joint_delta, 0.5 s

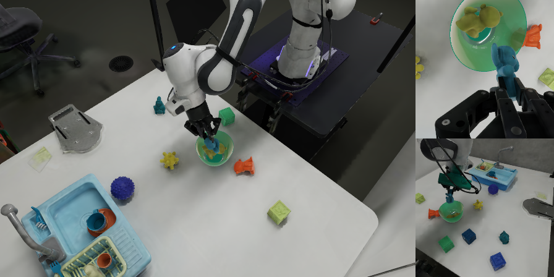R joints -2 27 -3 -120 36 137 -64, 560 17 185, -3 40 -92, -52 78 35, 18. Camera 948 384 989, -40 -39 -83, -70 71 0

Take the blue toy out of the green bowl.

R499492498496487486506482
